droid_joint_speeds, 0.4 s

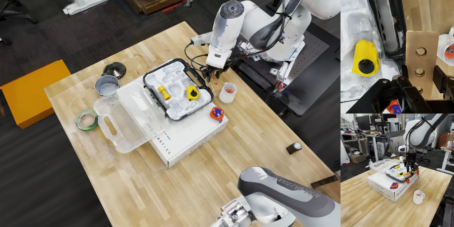R joints -12 1 5 -141 0 143 -79, 474 -57 210, 1 0 -100, -95 32 -1, 40. Camera 1001 268 1027, -30 -34 -89, -75 66 0

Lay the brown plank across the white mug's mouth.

[0.03, -0.14, 0.03, -0.35, 0.02, 0.22, 0.12, 0.68]
